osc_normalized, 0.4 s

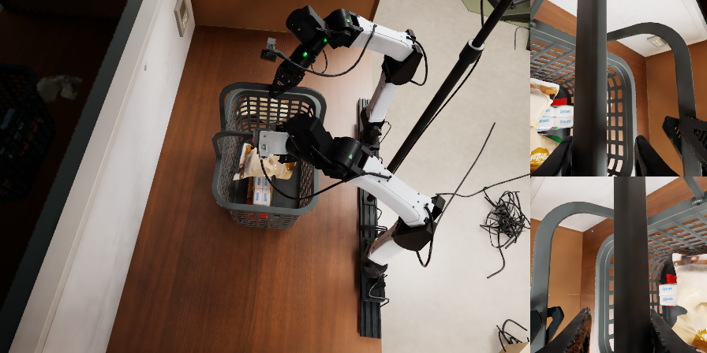R 359 -87 425, 56 64 -53, 1 -64 -77, 32. L 348 41 427, 58 -62 -52, -1 -65 76, 33. Camera 324 595 1235, 3 -47 -88, -99 -11 2

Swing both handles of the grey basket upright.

[0.003, 0.012, -0.002, -0.002, -0.001, -0.011, 0.35, 0.005, -0.014, -0.001, 0.001, -0.006, 0.000, 0.34]
